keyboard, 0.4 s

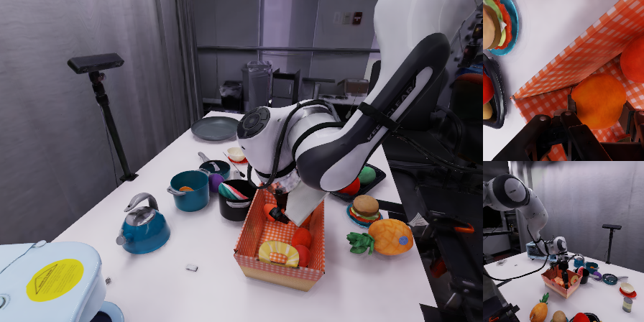R 157 465 513, 41 87 29, -71 50 -50, 44. Camera 525, 0 51 86, 100 0 0

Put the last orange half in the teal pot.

> a1 r13 s3 x40
